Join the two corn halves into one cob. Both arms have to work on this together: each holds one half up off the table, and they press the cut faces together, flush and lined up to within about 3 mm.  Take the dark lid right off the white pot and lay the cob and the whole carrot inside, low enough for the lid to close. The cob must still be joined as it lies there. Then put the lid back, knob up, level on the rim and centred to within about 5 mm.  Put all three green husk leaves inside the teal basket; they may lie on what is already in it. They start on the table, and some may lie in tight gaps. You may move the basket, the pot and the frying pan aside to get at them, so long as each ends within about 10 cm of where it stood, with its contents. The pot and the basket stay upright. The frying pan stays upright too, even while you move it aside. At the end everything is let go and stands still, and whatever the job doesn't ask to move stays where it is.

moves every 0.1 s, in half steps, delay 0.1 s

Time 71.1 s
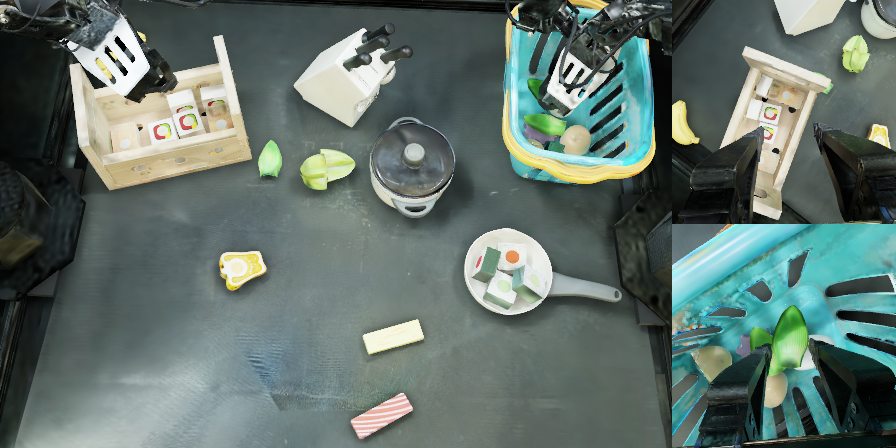C569 R583696378484597520558493581033 L453660360540587530563498423045

R497498503
R499498503
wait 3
R498498501500500500514
R500498500500500500512
R500500500500500500509
hold
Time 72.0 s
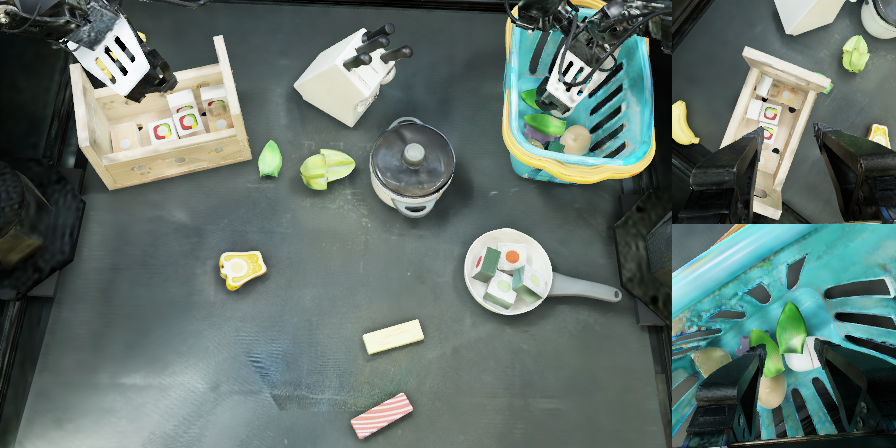C569 R582695378483596520558493581044 L453660360540587530563498423045

hold
hold
hold
hold
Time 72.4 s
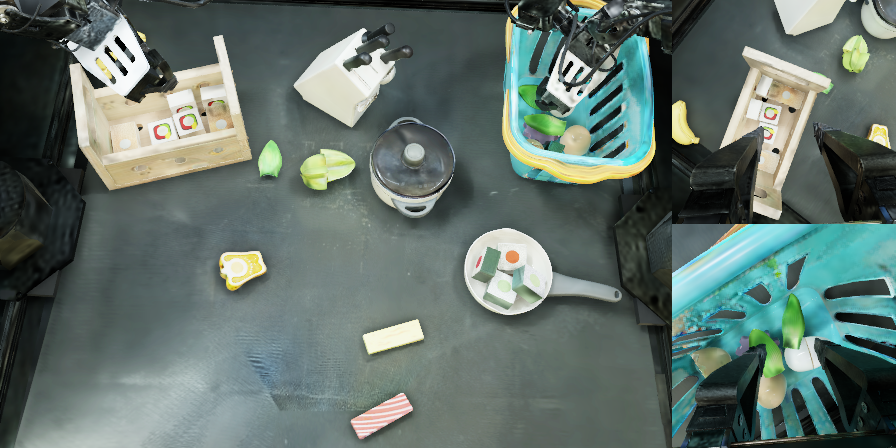C569 R582695378483596520558493581044 L453660360540587530563498423045

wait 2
R499476498
R501450497
R501400502
R499364503
R468378491503508501507
